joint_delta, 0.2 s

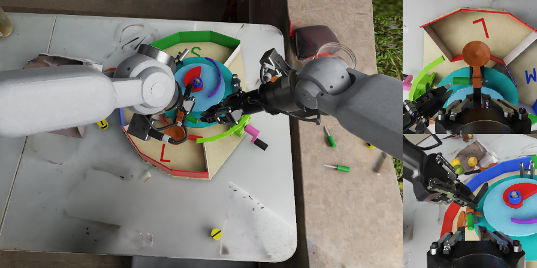R joints -121 -44 73 99 103 -22 -36, 462 -17 148, 1 77 -64, 84 -35 -41, 22. L joints 110 63 -82 -109 17 -29 41, 493 30 150, 35 -15 -93, 39 92 0, 14. Camera 122 -27 896, 37 1 -93, 4 -100 0

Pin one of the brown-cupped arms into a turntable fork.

R501501499500500499500499 L500500500500500500500515
